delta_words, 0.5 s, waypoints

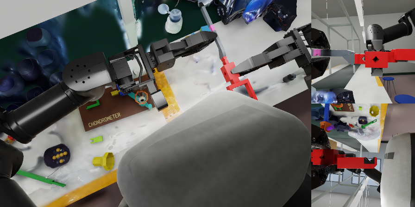R 202 509 187, -93 3 -37, -1 -100 -7, 30. L 146 491 276, 93 -3 36, 0 100 8, 14. Camera 873, 0 98 20, 100 0 0

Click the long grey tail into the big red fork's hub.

R left 6 up 1 away 15 ccw 1 close 30 L right 1 near 2 tipaway 0 close 14
